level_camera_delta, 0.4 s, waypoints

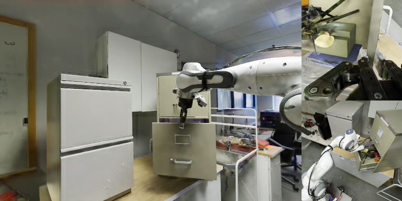R 172 128 838, -12 94 31, -23 28 -93, 19. Camera 545, 0 -2 100, 100 2 0

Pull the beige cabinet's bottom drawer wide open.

R481497399498499500481
